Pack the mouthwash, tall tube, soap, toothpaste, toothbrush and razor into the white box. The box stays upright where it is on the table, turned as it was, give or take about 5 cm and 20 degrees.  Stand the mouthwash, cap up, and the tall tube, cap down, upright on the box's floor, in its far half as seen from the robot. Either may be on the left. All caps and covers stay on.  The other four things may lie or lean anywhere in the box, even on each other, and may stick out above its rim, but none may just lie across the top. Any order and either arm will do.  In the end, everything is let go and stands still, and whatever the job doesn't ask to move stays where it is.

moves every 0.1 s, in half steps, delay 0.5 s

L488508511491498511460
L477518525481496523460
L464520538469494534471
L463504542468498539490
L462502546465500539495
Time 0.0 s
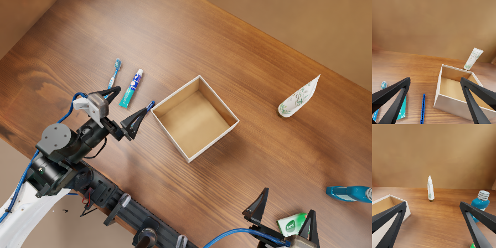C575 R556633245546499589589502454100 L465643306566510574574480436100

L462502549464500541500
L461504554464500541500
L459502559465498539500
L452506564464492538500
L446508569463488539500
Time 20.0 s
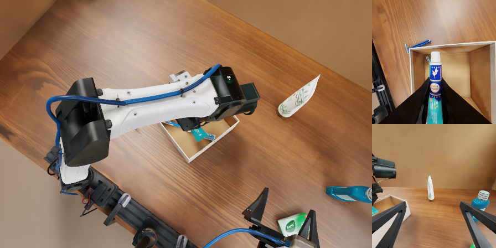C575 R556633245546499589589502454100 L498659301465591524580516558020

L503486503
L500486503
L500488503
L502488501
L500492500
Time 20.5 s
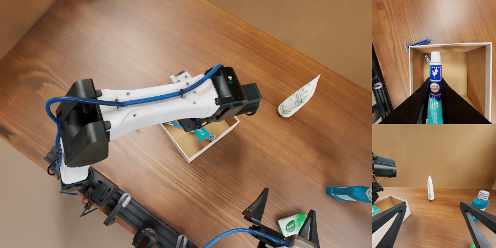C575 R556633245546499589589502454100 L499658301466591524578513561020

hold
hold
hold
hold
L497522500497500503490
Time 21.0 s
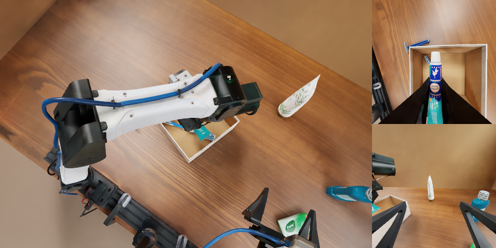C575 R556633245546499589589502454100 L499656302467591526578510562020

L494542501
L487570494493502512490
L473588488486500520490
L469600485481500526490
L467614481477500531490
L467610478476500532490
L468600476477500528490
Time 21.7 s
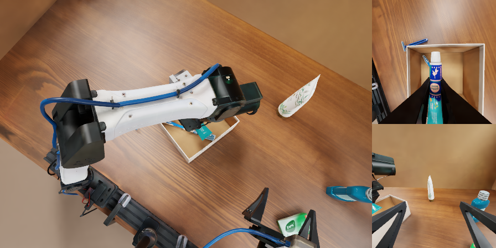C575 R556633245546499589589502454100 L500657302470591527578508562020

L472582480479500522490
L473572483482500519490
L477554487485498516490
L479544488487498513490
L479536491488498511490
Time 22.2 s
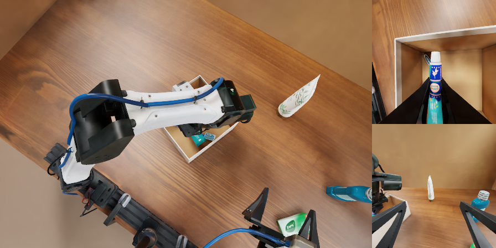C575 R556633245546499589589502454100 L497672300459589521577521560020

L479532491490498510490
L479532491490498510490
L479532491490498510490
L482528493491498508490
L488518495495498506490
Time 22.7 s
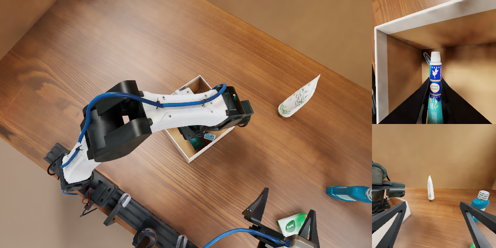C575 R556633245546499589589502454100 L496678299455587518576527559020

L496508499
hold
hold
hold
hold
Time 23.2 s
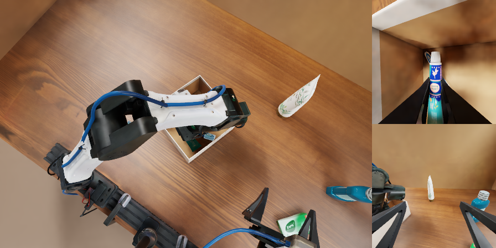C575 R556633245546499589589502454100 L494682298452586515575532558020

L500500500500500500515
L500500500500500500515
L500500500500500500512
hold
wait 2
L505472504
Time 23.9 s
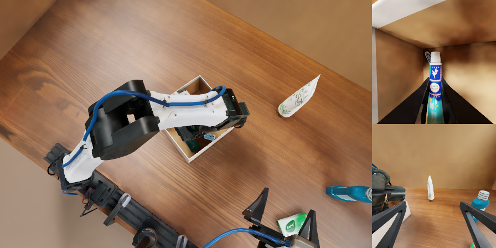C575 R556633245546499589589502454100 L494683297451586514575533558027

L509444508500504500500
L522404518502518491500
L532374524504534483500
L515366523506554477500
L501366524510568469500
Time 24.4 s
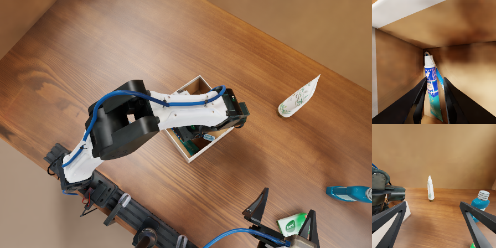C575 R556633245546499589589502454100 L493682297450586514574534558034

L465398515507578472500
L432430507502584481500
L412458500500586490500
L405472502499588492500
L402486505498588490500
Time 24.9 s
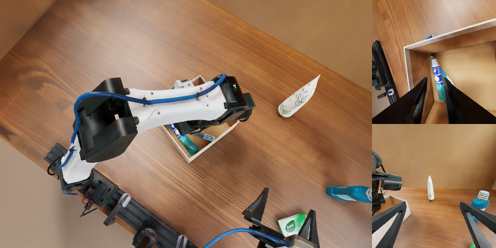C575 R556633245546499589589502454100 L494669299453587517581534548034

L404500504495590491500
L413520509491592492500
L423536512488594495500
L443550516487592497500
L462556515488590495500
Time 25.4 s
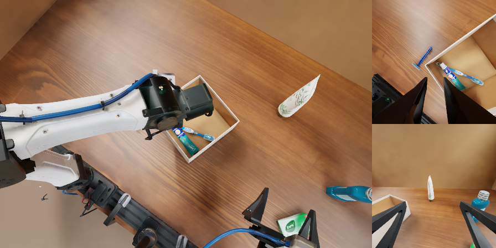C575 R556633245546499589589502454100 L480656300487593533599514500034

L485554511489576494500
L499550507492562494500
L510532500495544493500
L509514495498528496500
L512498495502516494500
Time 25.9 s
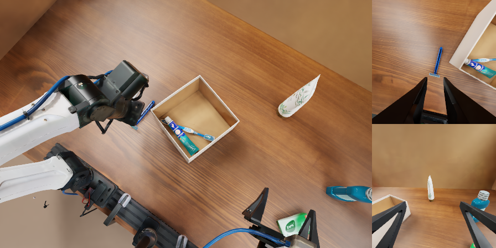C575 R556633245546499589589502454100 L460663306507596529590506458034

L510496498502510494500
L510496498502506494500
L508496499502504494500
L506496499
L504494498
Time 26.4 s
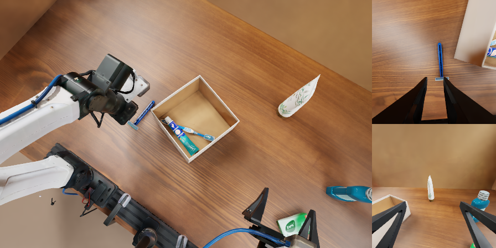C575 R556633245546499589589502454100 L457671308515597520575502434034

L503494500
L502496501
hold
hold
hold
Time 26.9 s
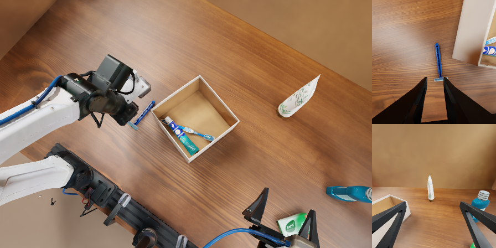C575 R556633245546499589589502454100 L458671308517596520573501432034

L508526499500492500508
L517552496500484500508
L515576489495480503500
L508590484492478506500
L502578488494482508500
L495564491495486509500
L492536494498490509500
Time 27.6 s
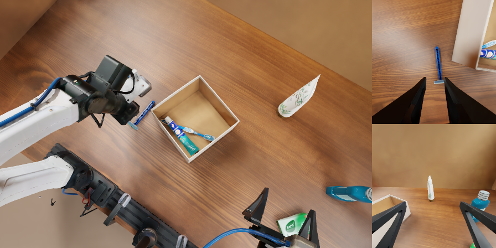C575 R556633245546499589589502454100 L459671309520595522573501432037

L491520495499494507500
L493508499501496506500
L494508501501496506500
L494506501501496506500
L494506501501496506500
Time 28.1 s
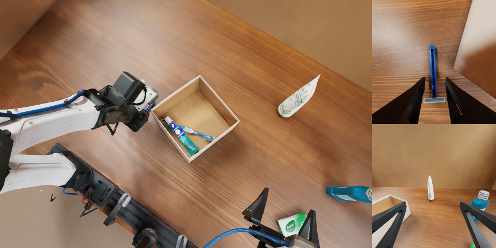C575 R556633245546499589589502454100 L463686307519596522579498438041

L496506499
L496504499
hold
hold
hold
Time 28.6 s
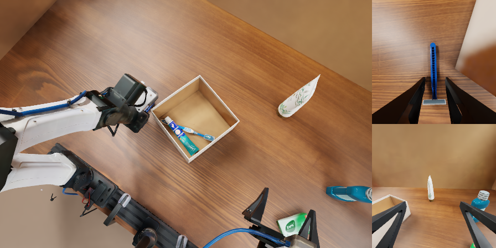C575 R556633245546499589589502454100 L463687307518596522580499440041

hold
L501500498497502500460
L501500498498502499460
L499500502499500502484
L497502500499500502491
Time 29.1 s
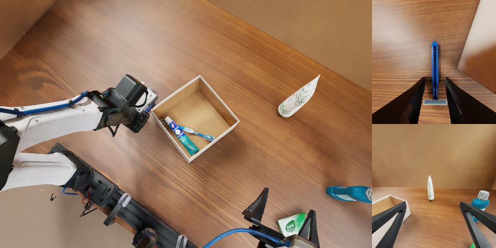C575 R556633245546499589589502454100 L462688307516596523580501441041

L497500500499500502491
L497502500499500502491
L499472502
L499444502
L510390513506488499491
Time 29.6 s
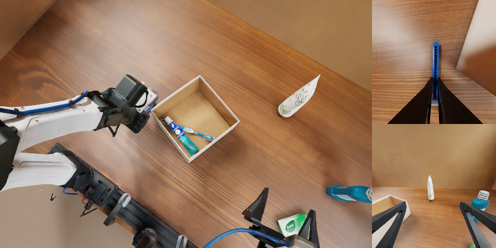C575 R556633245546499589589502454100 L463688307517596522580500440010

L526346534514476493491
L550332543519454492491
L558340540519440495491
L577376527515424497491
L589404521514414499491
L605442508513408500491
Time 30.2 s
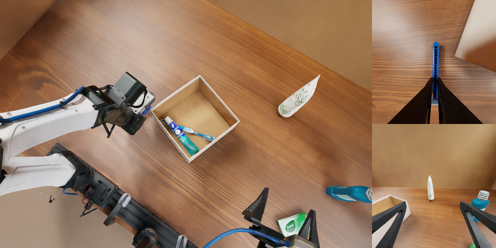C575 R556633245546499589589502454100 L459683303510598516581501441010

L616460504514406499491
L621480498515406497491
L623490495515406497491
L616498491514412496491
L607502492512420492491
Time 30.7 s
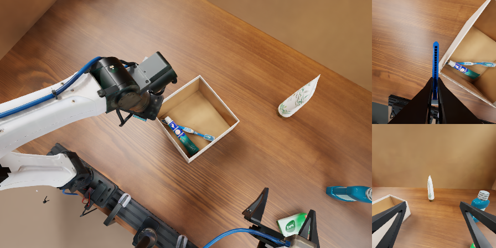C575 R556633245546499589589502454100 L474655305498597523595509471010

L585502494509434492491
L569500495508446494491
L544496497505464494491
L525494497502478491491
L511490499501488493491
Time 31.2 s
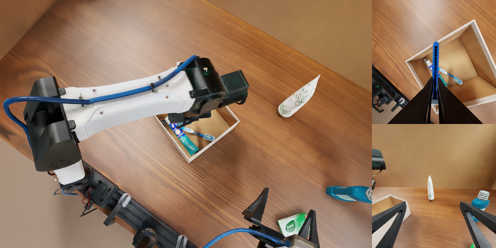C575 R556633245546499589589502454100 L499655302478595522596517521010

L508490499499494494491
L508490499499496494491
L508490499
L506492499
L503494500
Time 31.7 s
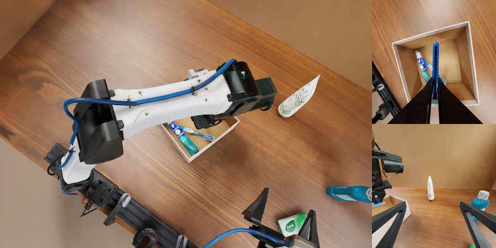C575 R556633245546499589589502454100 L509657301473594520588515546010

hold
hold
hold
hold
L497518500499500502491
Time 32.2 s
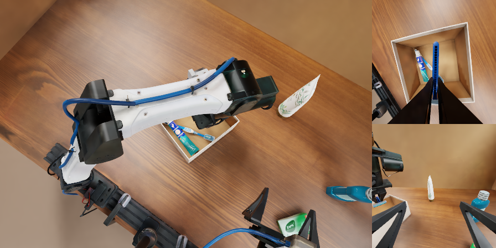C575 R556633245546499589589502454100 L510656301475595520587513548010

L494538501499500504491
L483566496493500515491
L466586491487500525491
L460596488483500533491
L457598486481502536491
L462588490482502532491
L459578490482500529491
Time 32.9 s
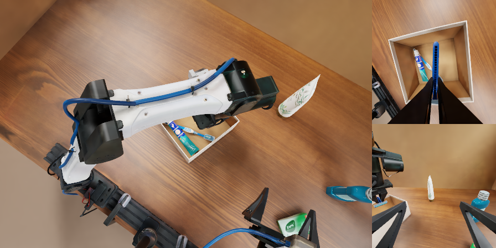C575 R556633245546499589589502454100 L510658301476595519587513548010

L462560492485500524491
L465550495488500521491
L473534496491502514491
L478522498494502511491
L480514499494502508491
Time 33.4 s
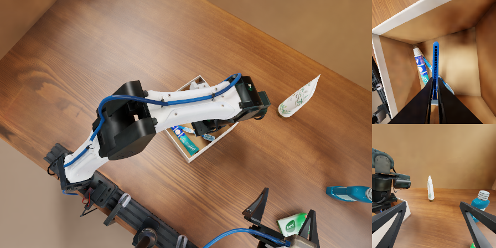C575 R556633245546499589589502454100 L506674298459591511583532546010

L482514500495500506491
L482514500495500506491
L482514500496500507491
L487512500498502506491
L491508498
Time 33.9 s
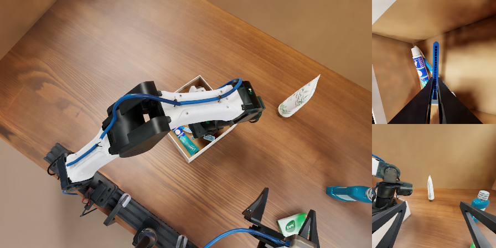C575 R556633245546499589589502454100 L503680297453588507580540545010

L496504499
hold
hold
hold
R508510494488508505483 L500502503500500500523
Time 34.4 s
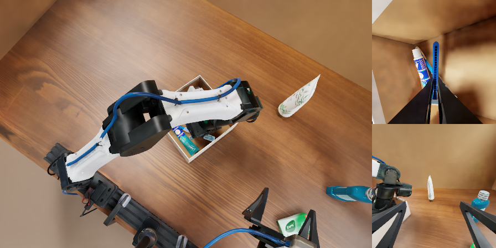C575 R556633245546499589589502454100 L502681297451587506579542544010

R516520487476514511483 L500502503500500500523
R527520476464526519492 L509474505503502497516
R531510471459532521500 L518446507504504495500
R537512468458536525500 L530406514514516483500
R542516465459540528500 L545380521525528466500
R544518466461542532500 L534366525534542455500
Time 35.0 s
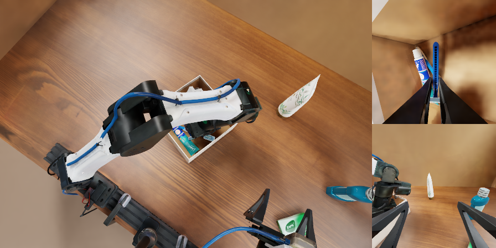C575 R557637244547506588588503453087 L501682297450586506579543543024

R544518466462544536500 L525360523540554448500
R544518469465544539500 L485376524540562458500
R545518467467544540500 L453394529540566470500
R543520470471544541500 L420410535540568483500
R540522473474542544500 L403418539542570490500
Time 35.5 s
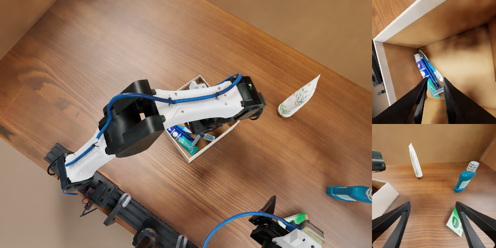C575 R562647238556546569578499437083 L504673299456589513585536540032

R537526476478540546500 L386426544544570497500
R534528481481540549500 L377434546546570501500
R529528487485534547500 L372442543546570504500
R528528492489532542500 L373450538545570506500
R525528497496524530500 L381456529540574505500
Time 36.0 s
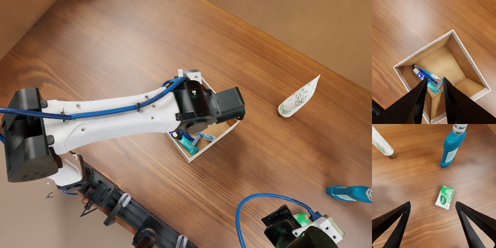C575 R568656229550581532559496419083 L500654304498590544600499508032

R522534502499518523500 L391464522539578503500
R513518506503512513500 L416468511536580501500
R512502510506508505500 L442470502533584498500
R513490513508504499500 L477470494529580493500
R514490511507504498500 L497470487527574489500
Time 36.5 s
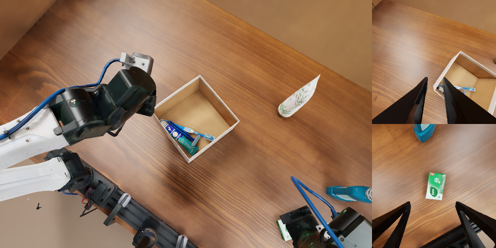C575 R574666223523597504538495408083 L472643315524573564596492473032

R514490511505504497500 L521474481522560489500
R515490510505504497500 L532476480516544490500
R511492506 L534474481514530493500
R505496504 L524478486509520495500
L516482490507512495500
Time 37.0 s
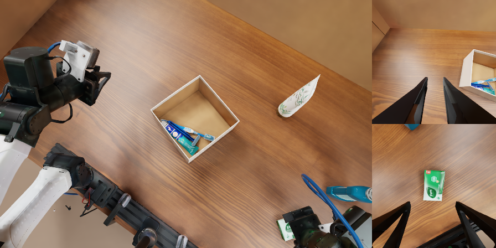C575 R574670222515599501534496406083 L446638323542561567585499448032

L512482492507510495500
L508484494505506497500
L505488497
L503492500
L500492503
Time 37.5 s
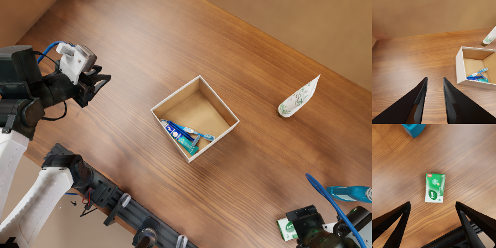C575 R576669223516599503532497405083 L448638322556556561574500433032

L499494502
L499494502
L499494502
L499494502
L499494502
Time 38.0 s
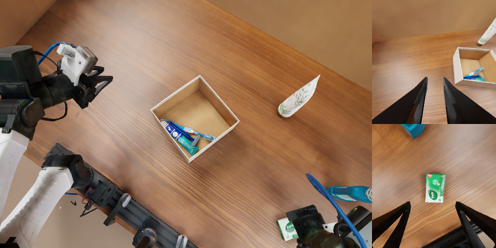C575 R576669223516599503532498405083 L450637321559555559571499430032

L499496502
L500496503
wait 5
R510526500500504500500
R522552502500508500500
R515578494496510505500
R500598482492510509500
R488588477492508509500
R482574475494506511500
R481546476495504509500
R479530478494502508500
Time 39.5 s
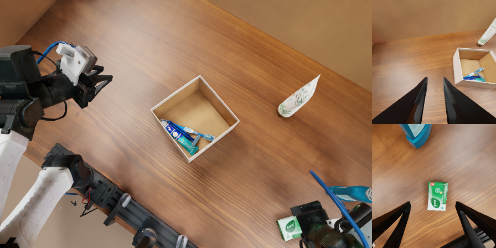C575 R580670226520598506531499405083 L450636321559554559571500430032

R480518481495502506500
R481516482495502506500
R481518482495502506500
R481516482495502506500
R486514486496502505500
